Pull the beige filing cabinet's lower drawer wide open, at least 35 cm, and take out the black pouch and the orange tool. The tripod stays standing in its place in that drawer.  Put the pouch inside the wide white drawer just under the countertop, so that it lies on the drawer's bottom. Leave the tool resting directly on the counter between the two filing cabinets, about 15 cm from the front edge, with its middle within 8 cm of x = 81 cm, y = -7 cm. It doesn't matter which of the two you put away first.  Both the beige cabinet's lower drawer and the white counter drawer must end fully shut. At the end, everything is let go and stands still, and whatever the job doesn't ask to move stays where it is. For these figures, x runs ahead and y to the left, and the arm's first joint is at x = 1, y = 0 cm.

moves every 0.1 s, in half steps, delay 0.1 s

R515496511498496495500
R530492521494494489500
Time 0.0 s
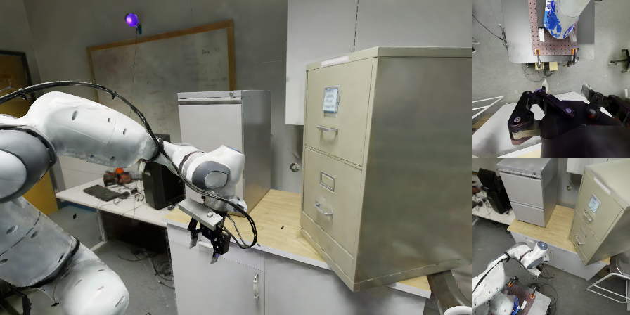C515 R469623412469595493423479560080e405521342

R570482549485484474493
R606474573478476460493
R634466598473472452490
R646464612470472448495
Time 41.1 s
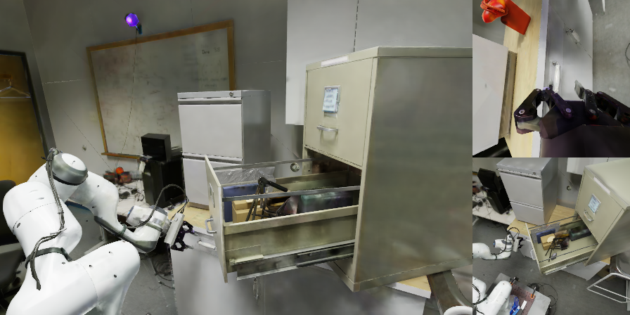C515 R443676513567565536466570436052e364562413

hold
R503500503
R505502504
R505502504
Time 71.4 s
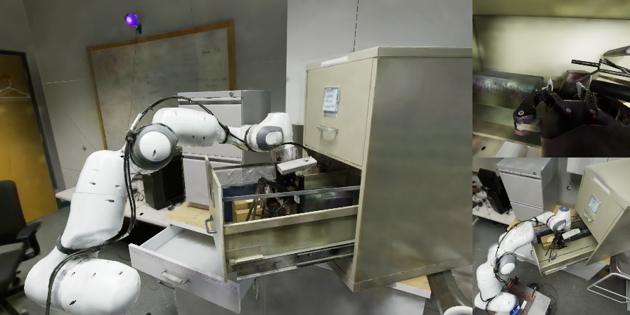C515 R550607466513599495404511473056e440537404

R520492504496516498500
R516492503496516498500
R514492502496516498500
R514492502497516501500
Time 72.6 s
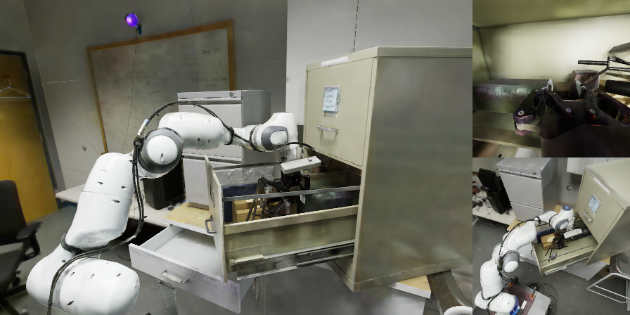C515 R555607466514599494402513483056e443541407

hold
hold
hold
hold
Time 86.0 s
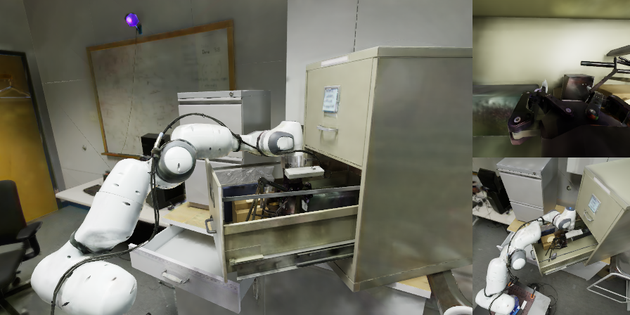C515 R554616466503599484402500480080e451550412

R537516494501504483500
R534516493500504485500
R528516490499506487500
R526518489499506487500
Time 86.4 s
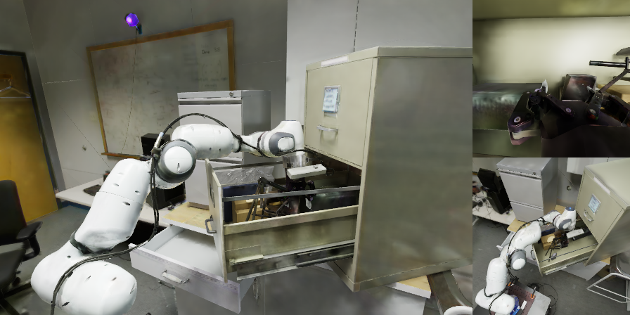C515 R559615467509599486402506480080e451550412

R528518490499506487500
R526516489499506487500
R526516489499508487500
R524516489498508488500
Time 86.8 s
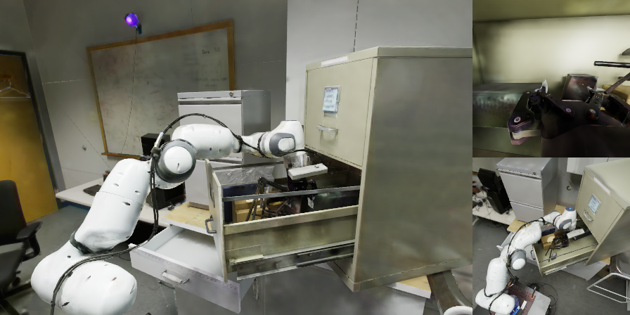C515 R561615467511599488402509480080e451550412

R521518487498508488500
R518518488498508490500
R516518487497506492500
R512518488497506492500
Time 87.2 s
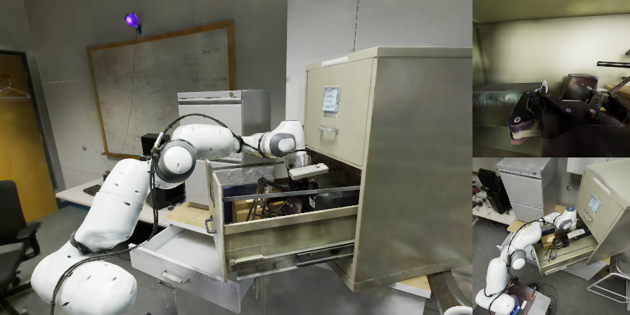C515 R562615467513598488402511481080e451550412

R512518488497506492500
R512518488497506492500
R512518488497506492500
R512518488497506492500
R507508494499504497500
R500496500500500500500
R497484501
R497472503
R494454504
R490436504
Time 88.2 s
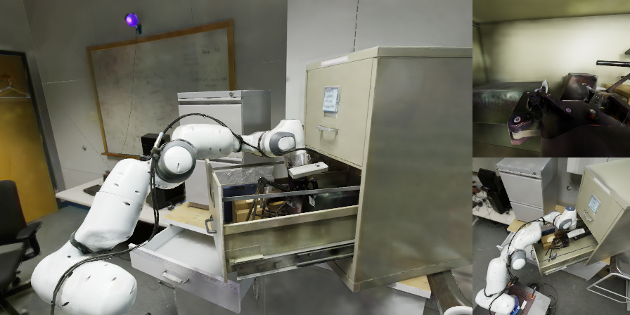C515 R562613468513598489403511480080e452550412

R490426504
R490420504
R502424510504500491478
R518430519509498484478
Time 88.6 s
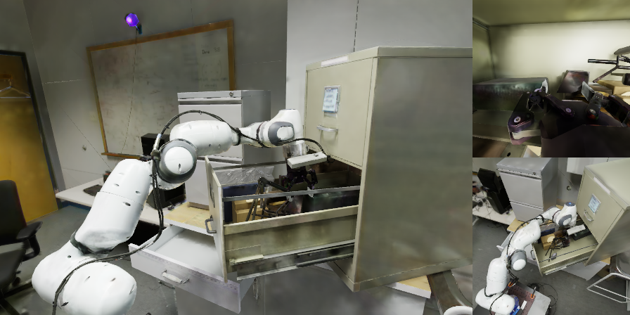C515 R561605469513599489403511479080e452550412

R534444527515496474460
R547450533521494466460
R550468532520496467460
R541484522516496472460
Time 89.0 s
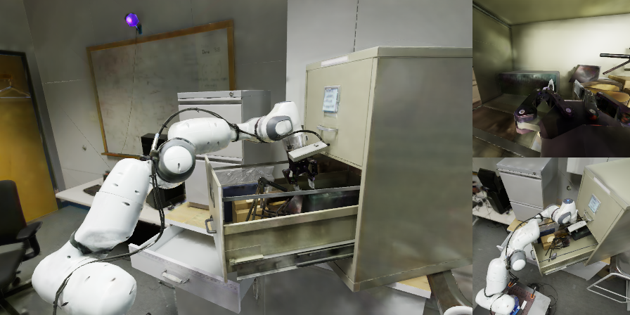C515 R568595476527596498406526478047e452549411

R525496508512498481468
R521502502509500484469
R515502500507500488477
R513500499507500490486
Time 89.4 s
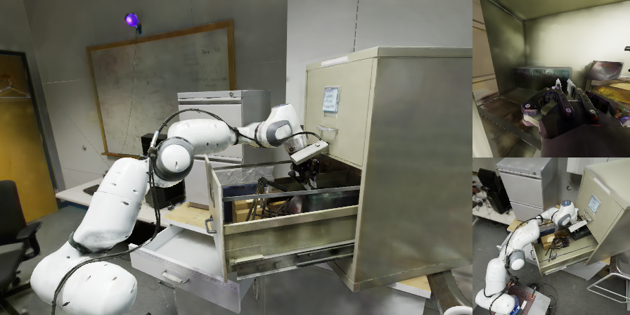C515 R574595480536593504409537478018e451549411

R509500499506500492494
R509500499506500492500
R503502499504500495500
R502502501504500495500
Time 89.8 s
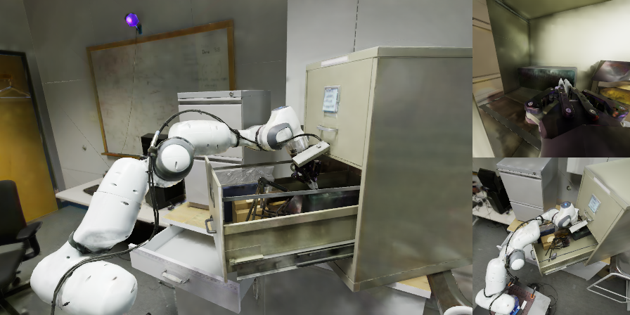C515 R577596481541591507411542479003e450549412

R504504502505500493490
R509504504505500493497
R506506502504500495500
hold
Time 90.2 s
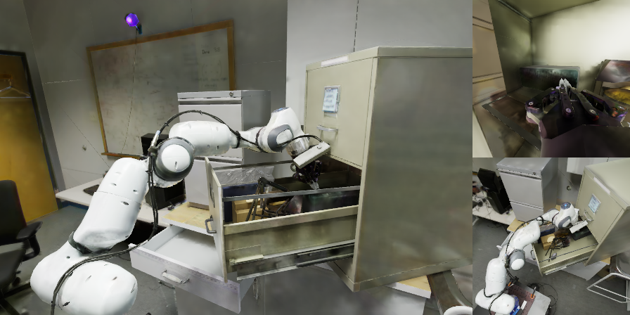C515 R579596482543590509412544480000e450549412

hold
R497498497
R498498495
R496498494
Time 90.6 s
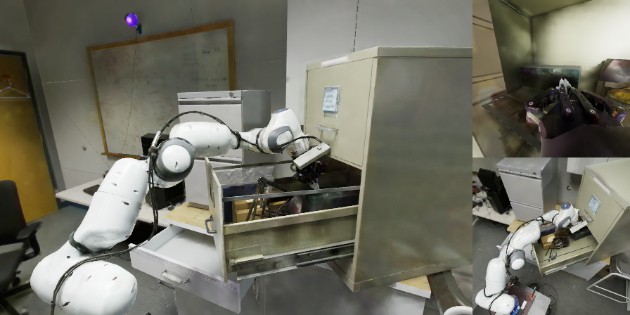C515 R579597483543590509413544480000e450549412

R493498495
R491496496
R491494496
R493494497
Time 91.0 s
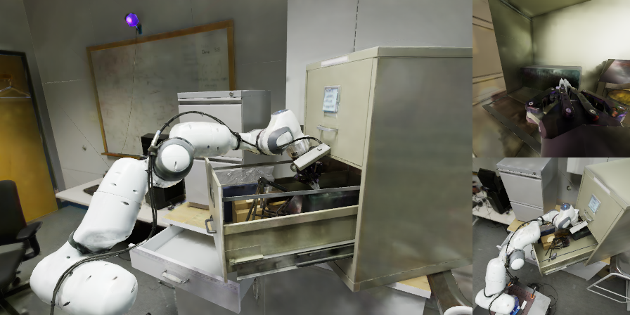C515 R580597483544589510413545480000e450549412

R495496496
hold
hold
hold
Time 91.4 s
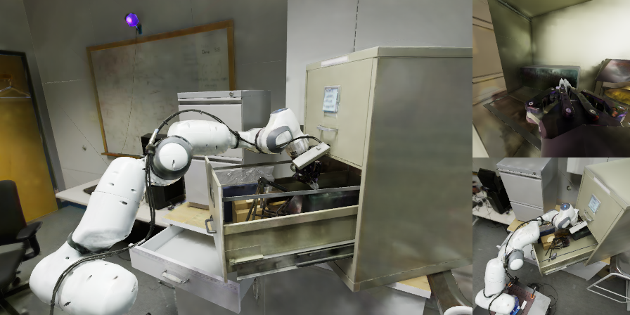C515 R579596482544589510413545481000e449548411

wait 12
R504506502
R504510502
R506520502
R506528502
R505536504
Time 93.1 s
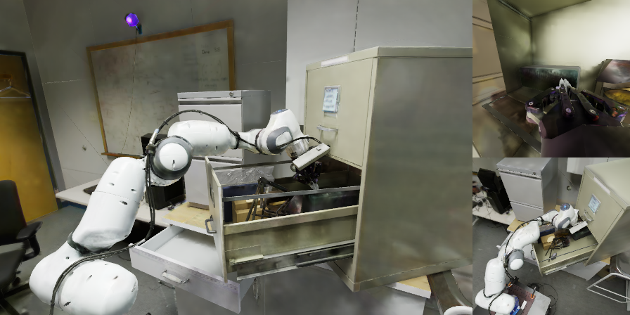C515 R579597482544589510413545480000e449548412

R503538503
R502538505
R500538506
R500532506
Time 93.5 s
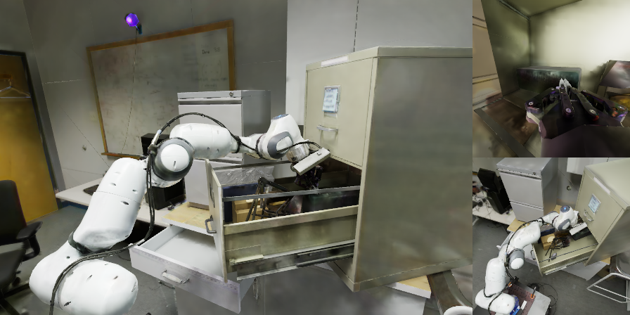C515 R580601482545589509413545480000e449549413

R496538505
R490538502
R484538502500502506500
R476538501499502508500
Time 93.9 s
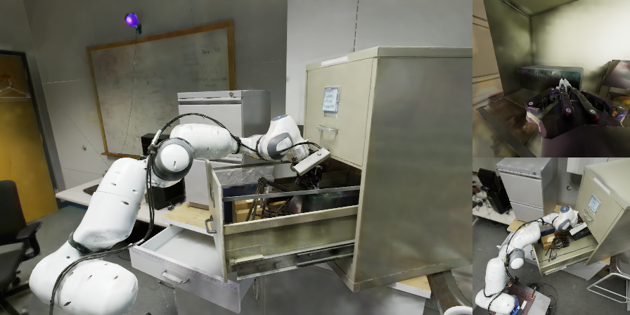C515 R581601483546588510414547480000e449549413

R468538499500502511500
R458538497499502513500
R449538498498502514500
R443538496497502516500
R440538492497502518500
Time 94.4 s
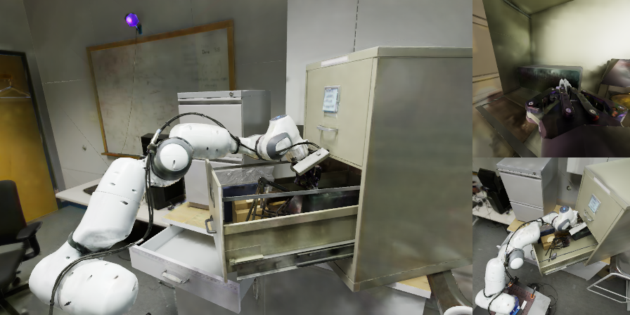C515 R579601483546588510414547480000e448548413

R446538490497504518500
R446538488495504517500
R447538486495504517500
R447538486495504517500
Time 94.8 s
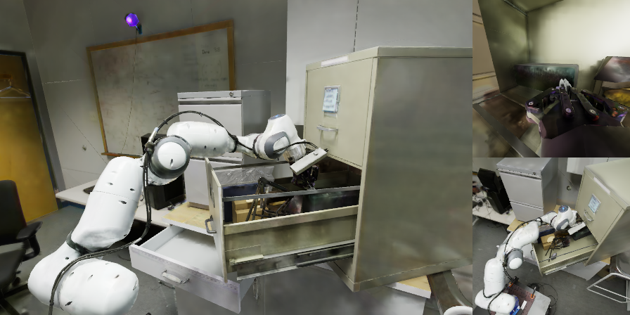C515 R576601484544589511413545479000e447547412

R448540484495504517500
R450540485495504517500
R454538485496504516500
R459538485496506516500
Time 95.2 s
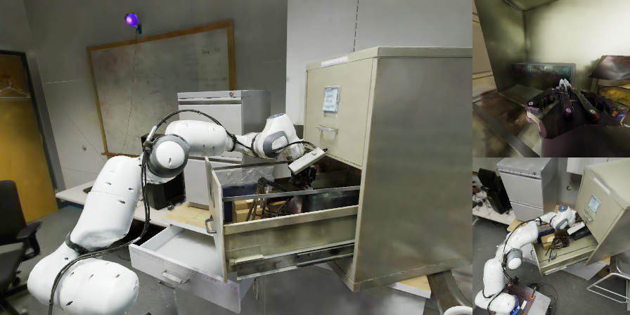C515 R574601484542590510412543479000e446546412

R461538484496506514500
R463538484496506514500
R465538485496506514500
R465538485496506514500
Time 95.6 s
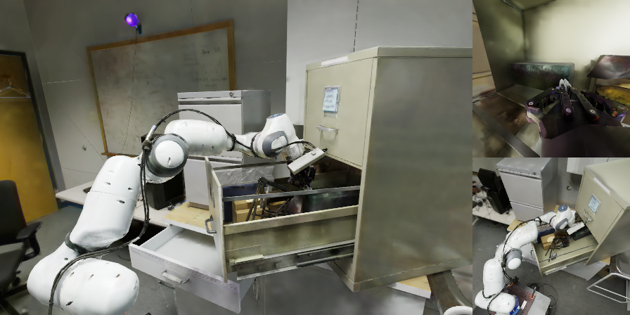C515 R573601484542590510412543479000e446546412

R467538486496506514500
R467538486496506514500
R483518493498502506500
R500496500500500500500
R499488502
R498480504
R499474513506498500500
R500470520512498503500
R501476533526494506500
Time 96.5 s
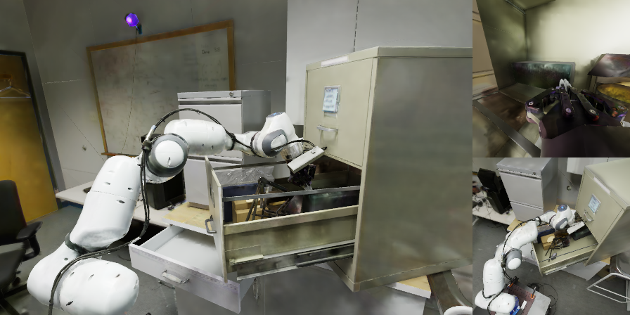C515 R573600485542590511413544478000e446546411

R501482544537492509500
R502488551543490512500
R500490550545488511500
R498492545541490511500
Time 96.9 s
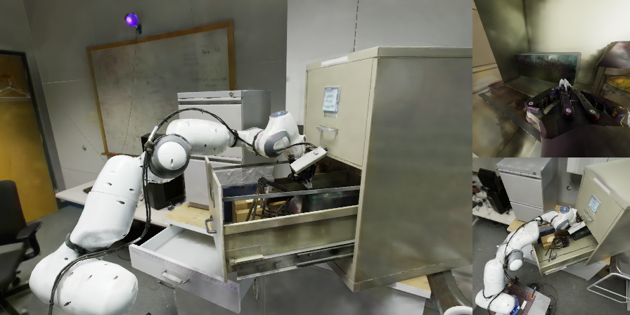C515 R575598491540588526412545482000e448545410

R494494539537490509500
R490494528528492510500
R486494522523494508500
R486492513515496506500
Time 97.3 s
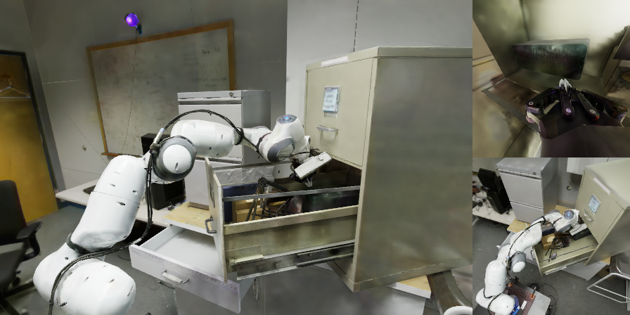C515 R576597496537584540412545486000e451546408

R485492509511496505500
R487498505508496506500
R488502503507498505500
R488508503507498505500
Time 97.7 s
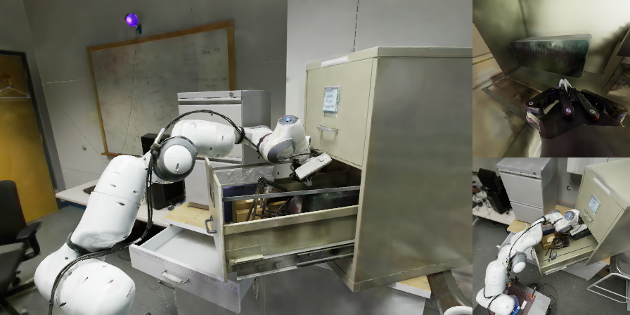C515 R576597497535583544412545486000e451545408

R488512503507498505500
R488516503507498505500
R488520502507498505500
R491522501505496504500
